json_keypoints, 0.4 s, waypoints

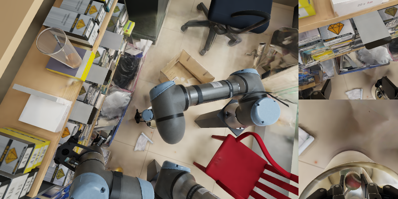R 352 57 181, -2 -3 -100, 79 -62 1, 33. L 389 326 817, 41 10 -91, 25 -97 0, 87. Camera 280 116 1410, 15 -14 -98, -67 -74 0
{"right": {"points": [354.4, 60.6, 300.8, 331.7, 72.8, 180.7, 373.2, 40.4, 181.1]}, "left": {"points": [339.9, 313.6, 925.8, 402.8, 274.1, 817.4, 375.7, 378.0, 817.0]}}

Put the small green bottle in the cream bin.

{"right": {"points": [357.5, 57.3, 291.8, 348.0, 59.8, 171.8, 364.1, 47.3, 172.0]}, "left": {"points": [339.9, 313.5, 925.9, 402.9, 274.0, 817.4, 375.9, 378.1, 817.1]}}
